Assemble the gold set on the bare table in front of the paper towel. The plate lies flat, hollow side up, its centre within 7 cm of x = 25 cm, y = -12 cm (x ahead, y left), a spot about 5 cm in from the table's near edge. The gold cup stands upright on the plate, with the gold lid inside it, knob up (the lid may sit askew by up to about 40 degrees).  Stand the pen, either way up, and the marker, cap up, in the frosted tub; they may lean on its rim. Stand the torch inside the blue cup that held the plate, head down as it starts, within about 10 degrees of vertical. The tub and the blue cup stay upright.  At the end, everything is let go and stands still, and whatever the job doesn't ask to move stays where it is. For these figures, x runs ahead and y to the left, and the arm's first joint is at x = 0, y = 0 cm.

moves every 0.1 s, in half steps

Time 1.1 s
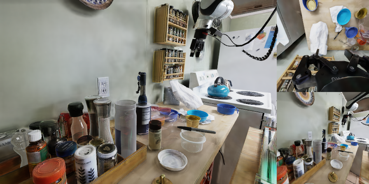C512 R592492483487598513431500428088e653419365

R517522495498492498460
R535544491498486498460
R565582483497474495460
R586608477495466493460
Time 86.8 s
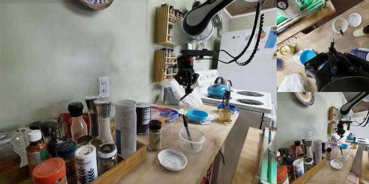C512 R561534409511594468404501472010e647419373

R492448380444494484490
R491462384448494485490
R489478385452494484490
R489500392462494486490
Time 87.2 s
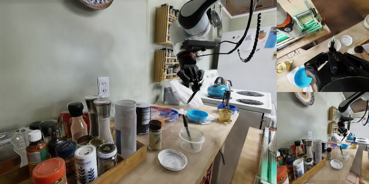C512 R562528389517582445405500470010e645419373

R489516396470496488490
R492534398478496489490
R497548397483496492490
R500550408487498493490
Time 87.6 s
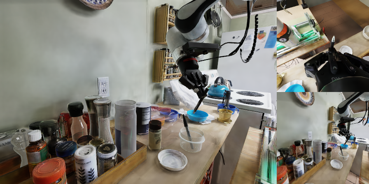C512 R561531373522574436405501468010e641419373

R498550422493500496490
R495536454
R492524480
R491514496
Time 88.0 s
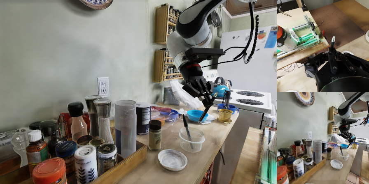C512 R562536365524572435406501467010e639419372

R489508504
R489508504
R489508504
R491508504
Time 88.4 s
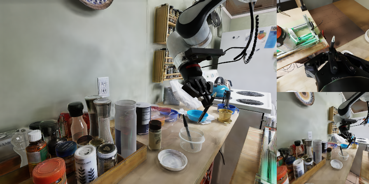C512 R561536365523572435405501468010e639419372

R493506503
R495504503
R497502504
hold
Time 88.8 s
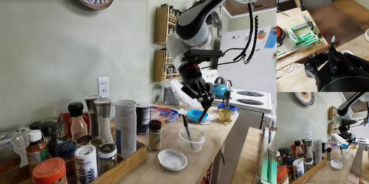C512 R561537365523572434405501469010e638419372

hold
R496498501
R496498499
hold
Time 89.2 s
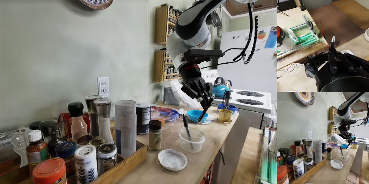C512 R561537365523572434405501468010e638419372

hold
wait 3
R502520502
R501542506
R498564508
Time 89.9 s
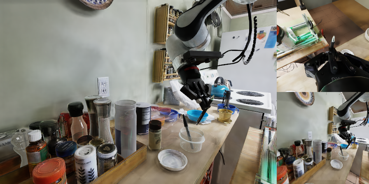C512 R560539366523572434405501468010e636420372

R500580508
R502582509
R502576509
R502568511
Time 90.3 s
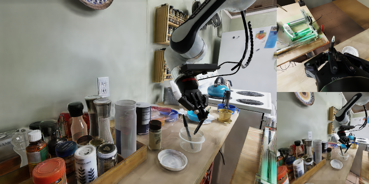C512 R560550367523572434405501468010e627421374

R500560512
R500548512
R497540514
R496532511
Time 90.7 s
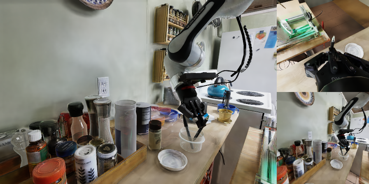C512 R560558369523571434405501468010e621423375

R494528511
R494518509
R495510505
R495504503
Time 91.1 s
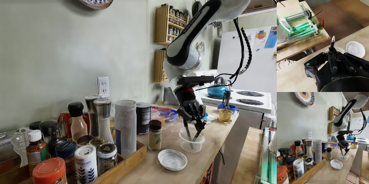C512 R559561370523571434405501468010e618424376

hold
R498500502500500502514
R500500502500500502514
R500502500500500502514
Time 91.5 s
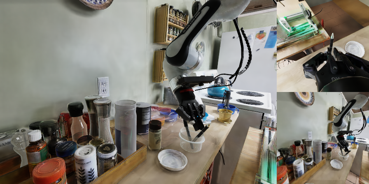C512 R559561370523571434405501468021e618424376

R502502500500500500505
hold
hold
hold
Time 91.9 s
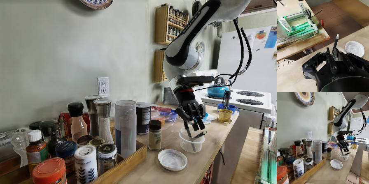C512 R559561370523572434405501468024e618424376

R500476508
R496450518
R492410529504500501500
R494376538
R501352535522500504500
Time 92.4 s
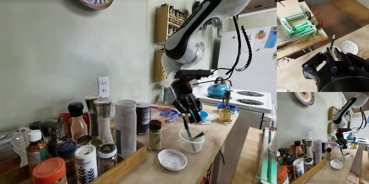C512 R556553374521573434405499468024e623423375

R506344530537500508500
R515350515551500512540
R524360503558500514540
R531382498556502516540
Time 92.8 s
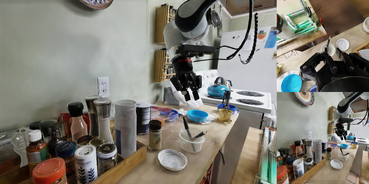C512 R553532377516586452406499467041e642419370

R533404501554504515540
R530444504538504512540
R527474508525504507532
R524496511514504501522
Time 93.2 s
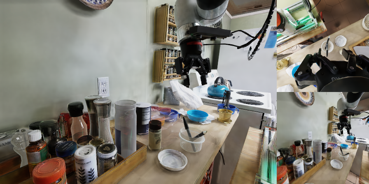C512 R554521376510594467406499467075e657419364

R520506514511504498513
R516508513509504498500
R514506513506504499500
R511502508
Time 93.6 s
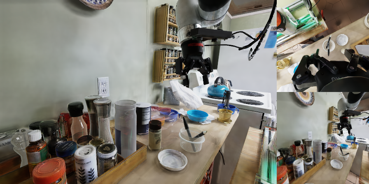C512 R556523377511595469405500468087e658420364

R509498504
R506494501
R504494499
R502496498
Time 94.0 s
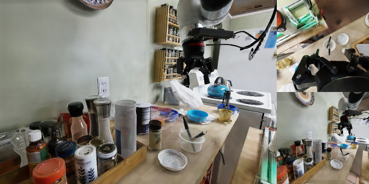C512 R557522378510595470405500469087e660420363

hold
hold
hold
hold
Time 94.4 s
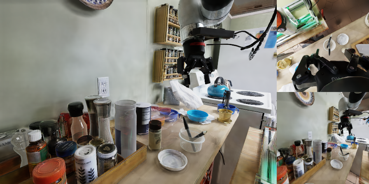C512 R557522378510595470405500469087e661420363

hold
hold
hold
hold
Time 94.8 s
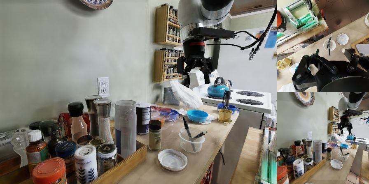C512 R557522378510595470405500469087e661420363

hold
hold
hold
hold
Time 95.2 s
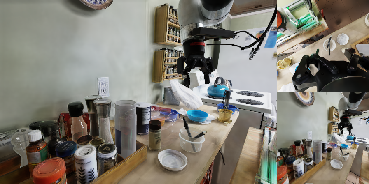C512 R557522378510595470405500469087e661420363

hold
hold
hold
hold
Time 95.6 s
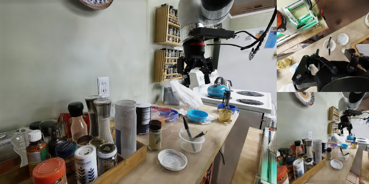C512 R557522378510595470405500469087e660420363

done
